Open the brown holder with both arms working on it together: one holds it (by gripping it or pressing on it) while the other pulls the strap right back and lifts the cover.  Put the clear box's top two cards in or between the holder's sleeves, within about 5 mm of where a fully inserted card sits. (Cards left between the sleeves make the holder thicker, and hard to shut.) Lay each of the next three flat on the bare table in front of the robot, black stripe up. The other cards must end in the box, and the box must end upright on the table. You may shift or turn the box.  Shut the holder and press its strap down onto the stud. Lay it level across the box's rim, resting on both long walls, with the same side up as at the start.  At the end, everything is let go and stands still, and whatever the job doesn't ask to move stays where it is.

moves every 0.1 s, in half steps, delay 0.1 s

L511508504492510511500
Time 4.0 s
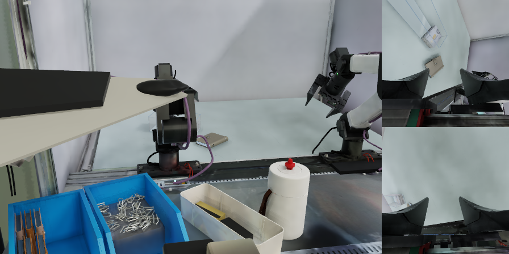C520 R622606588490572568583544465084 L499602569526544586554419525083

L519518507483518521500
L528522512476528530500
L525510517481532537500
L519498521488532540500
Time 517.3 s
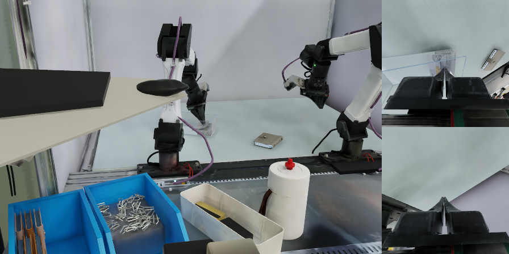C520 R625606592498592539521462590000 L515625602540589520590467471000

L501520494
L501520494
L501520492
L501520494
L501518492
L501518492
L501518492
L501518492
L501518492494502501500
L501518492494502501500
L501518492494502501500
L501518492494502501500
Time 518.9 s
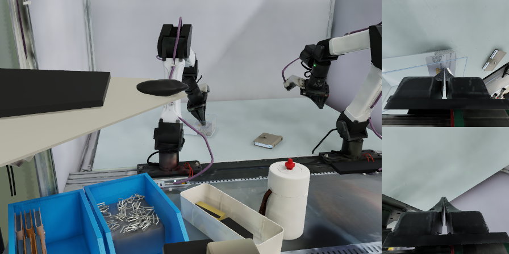C520 R625606592498592539521462590000 L515627602540589520590466471000

L499508496
L499510496
L499510496
L499508496
L499510494
L499508496
L499508496
L499512496
L501516496
L505516495
L507516495
L511516494
L515516492
L517516491
L519514489
L514516488494500501500
L508516489494498501500
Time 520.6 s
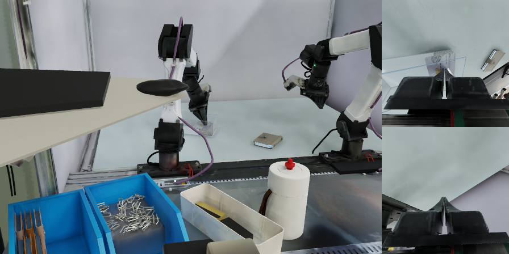C520 R625606592498592539521462590000 L518626602541589521589466470000

L503516490492498501500
L500516488492498501500
L500516488492500503500
L500516488492500503500
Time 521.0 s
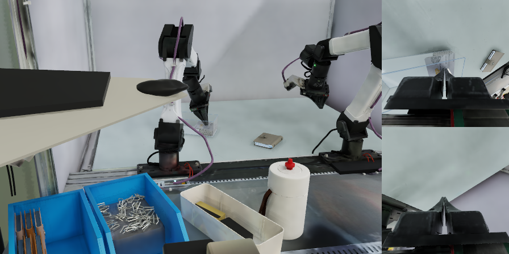C520 R625606592498592539521462590000 L518626602541589521589466470000

L500516488492500503500
L500516488492500501500
L500516488492500503500
L500516488492500503500
L500516488492500503500
L500516488492500503500
L500516488492500503500
L501510490492500501500
L501502490492500503500
L501496490492500503500
L501488490492500503500
L501484490492500501500
L499478490494498503500
L493474495494498501500
L490470497
L466470505493498495500
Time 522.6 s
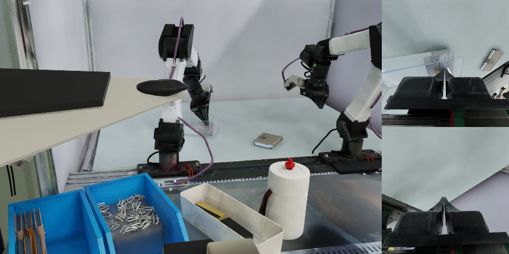C520 R625606592498592539521462590000 L519626601541589519589466470000

L444470518494498487500
L429474527495500479500
L425480527494500475500
L448482518495506477500
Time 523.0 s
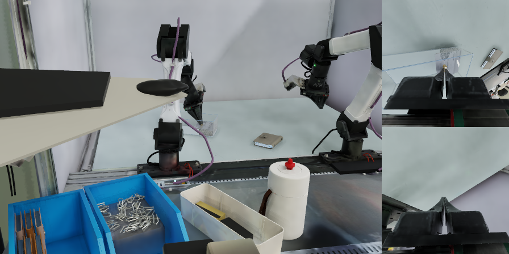C520 R625606592498592539521462590000 L511626603543588517589461475000

L469486511497508478500
L479486511499510480500
L485486508501508482500
L489488510502506486500
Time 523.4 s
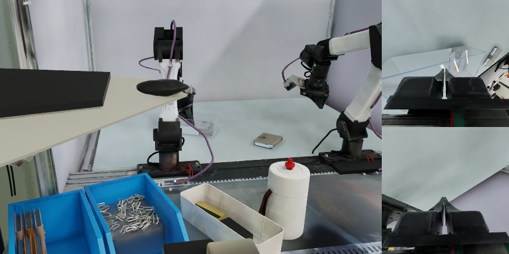C520 R625606592498592539521462590000 L504629604550586514586454476000

L491488509503504490500
L497488508503504492500
L499488510505502491500
L501488510505502493500
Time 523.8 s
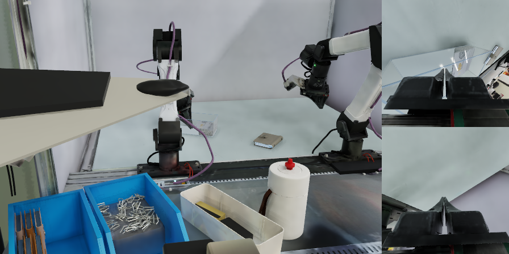C520 R625606592498592539521462590000 L503631604552585512584452475000

L503490510505502493500
L503492508505502493500
L505492505503502493500
L504490501503502493500
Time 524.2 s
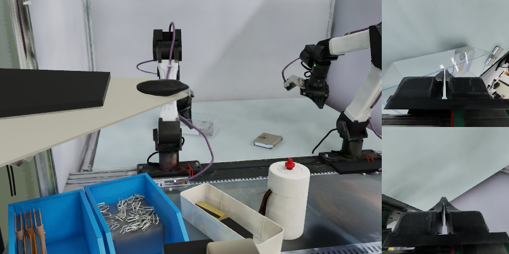C520 R625606592498592539521462590000 L503632605552584513584452475000

L504488501501500494500
L502488500501500492500
L502486502501500492500
L502486502501500492500
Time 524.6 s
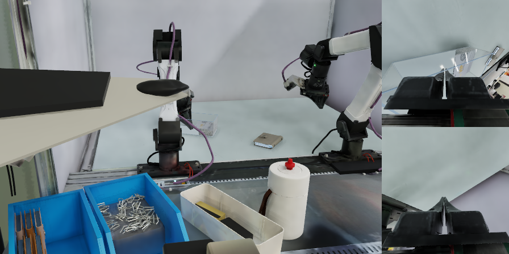C520 R625606592498592539521462590000 L503632605552584513584452474000

L504488501501502494500
L502488500
L498490500
L498492500
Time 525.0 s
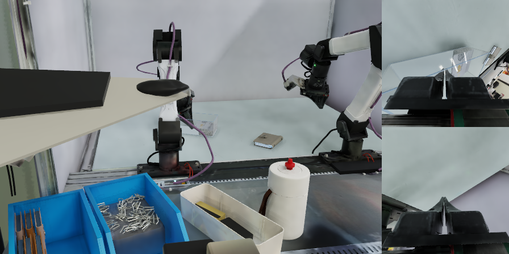C520 R625606592498592539521462590000 L504631605555583513582450474000

L496492501
L496494503
L499494504
L499494506
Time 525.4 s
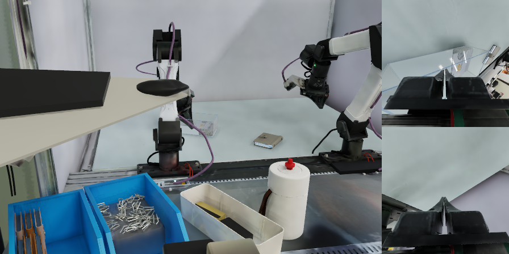C520 R625606592498592539521462590000 L504631604555583512582449474000

L499494506
L499496504
hold
hold
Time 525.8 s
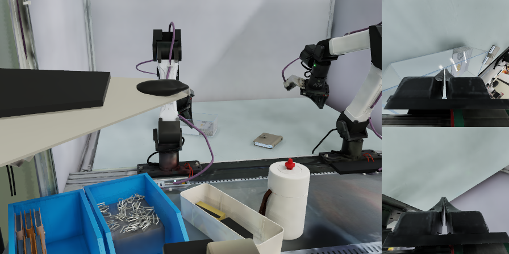C520 R625606592498592539521462590000 L504631605555583513582449474000

hold
L504498499
L510498499500502502500
L514498498500504502500
L518498497
L518498497500502500500
L521496495498500500500
L521496495496496499500
L521496495494494499500
L521496495492492499500
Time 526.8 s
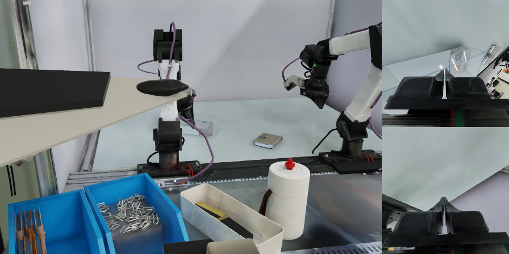C520 R625606592498592539521462590000 L506631605555583512582449473000

L521496495492492499500
L521496495492492499500
L521496495492492499500
L518496495494492499500
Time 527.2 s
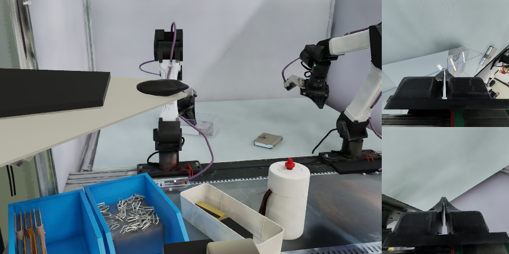C520 R625606592498592539521462590000 L508630604555583511582448477000

L514496498496494499500
L512496498
L510496499
L510498499
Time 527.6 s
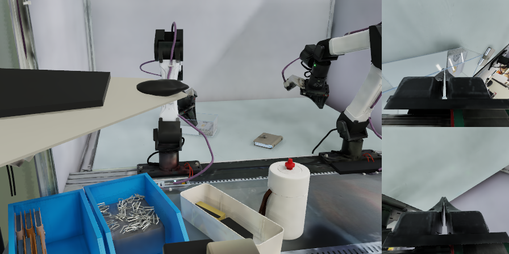C520 R625606592498592539521462590000 L508630604556583511582447479000

L510498499
L510498499
L508498499
hold
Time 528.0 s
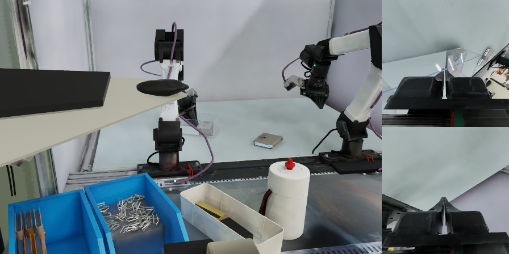C520 R625606592498592539521462590000 L510630604556583510582447480000

hold
hold
hold
L486498504502496502500
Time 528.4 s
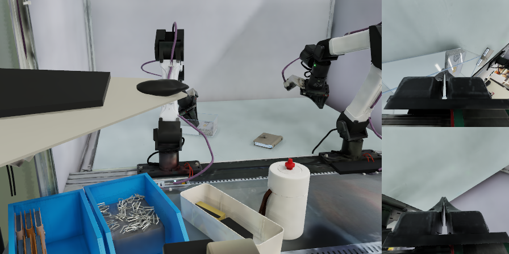C520 R625606592498592539521462590000 L510630604556582510582447481000

L477500505500494502500
L472500504500492502500
L474502504498492500500
L480488501506504501500
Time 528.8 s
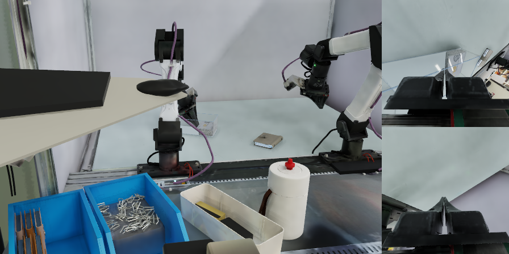C520 R625606592498592539521462590000 L509630604556582511583447481000

L488474500512516500500
L507462495511516494500
L521454489504514489500
L546462481499510482500
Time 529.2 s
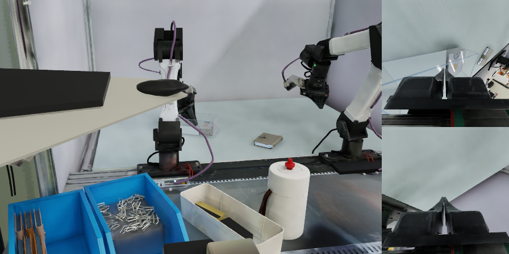C520 R625606592498592539521462590000 L508627605556582513582447477000

L559474477495506479500
L561482477493506481500
L557494475494502487500
L545502479495500491500
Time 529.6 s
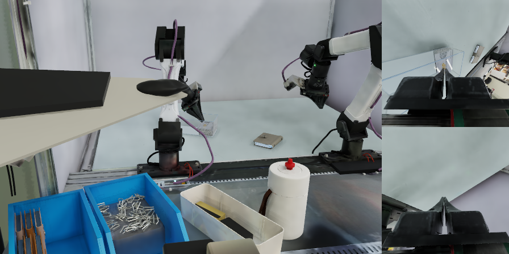C520 R625606592498592539521462590000 L516623602563577511577441474000

L540506484497498494500
L535504489
L523502495
L518506495
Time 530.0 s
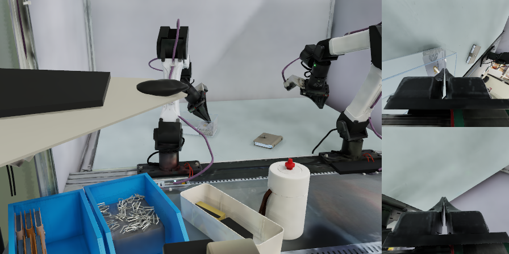C520 R625606592498592539521462590000 L522623600564576509575439475000

L514510498
L513514494
L511512494
L507514495
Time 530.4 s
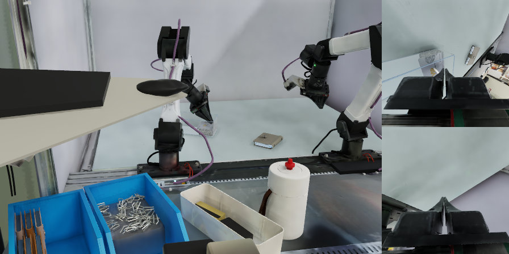C520 R625606592498592539521462590000 L524624599565576510575439476000

L506514497
L504516497
L501516496
L501514496
